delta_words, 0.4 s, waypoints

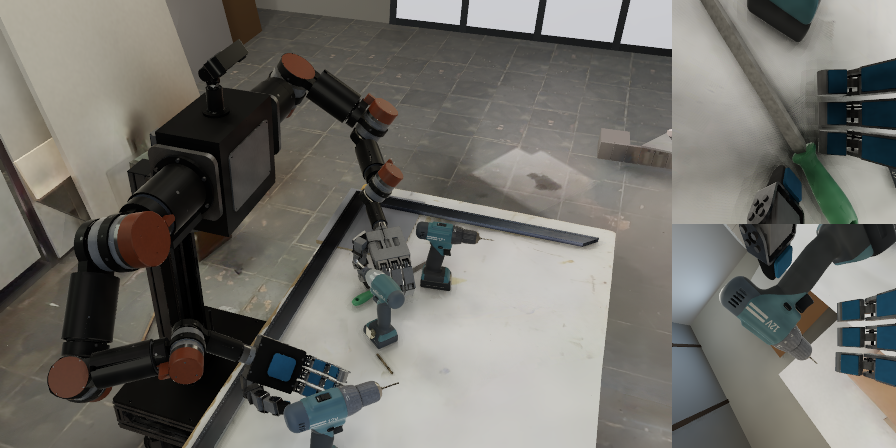R -67 1149 1013, 44 -40 -80, -89 -7 -45, 74, tips -101 -54 143, -121 -143 145, -95 -161 142, -66 -175 139. L 120 1282 1541, 5 100 7, 67 2 -74, 32, tips -100 66 135, -97 111 133, -70 126 131, -40 135 122. Camera 1294, 0 56 83, 100 0 0

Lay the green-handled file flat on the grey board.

R near 1 tipaway 0 open 3t500500500i500500500m500500500r500500500 L left 1 down 2 tipaway 0 close 9t500502499i503495497m505491494r505491493
